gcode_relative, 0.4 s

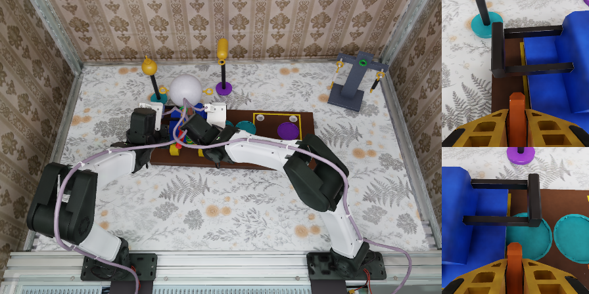R 385 39 93, 75 -2 -66, -2 -100 1, 9. L 396 217 87, 75 -8 -66, -10 -100 1, 10. Camera -171 2 959, 50 3 -87, 0 -100 -3

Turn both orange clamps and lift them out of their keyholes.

T1 G91 G1 X1.8 Y3.2 Z16.9 A0.3 B0.0 C1.0 S0.0
T2 G91 G1 X1.3 Y-2.2 Z17.3 A0.2 B-0.1 C-1.0 S0.0
